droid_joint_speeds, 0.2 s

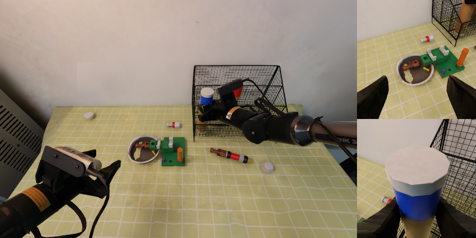R joints 25 98 -52 1 -20 -3, 430 -66 186, 80 44 -41, 48 -88 1, 40. L joints -26 28 -17 4 21 -4, 203 217 209, 82 -30 -49, -37 -93 -6, 69. Camera 20 22 548, 69 2 -73, 1 -100 -2

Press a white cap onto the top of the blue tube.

[0.01, -0.05, 0.05, 0.06, -0.02, -0.05, 0.40, 0.00, 0.00, 0.00, 0.00, 0.00, 0.00, 0.31]
